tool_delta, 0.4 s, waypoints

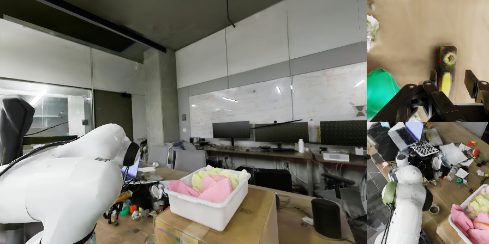R -483 589 974, 1 100 -1, -60 -1 -80, 41. Camera 616, 0 -1 100, 100 6 0

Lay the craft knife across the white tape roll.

R492496510500499499499
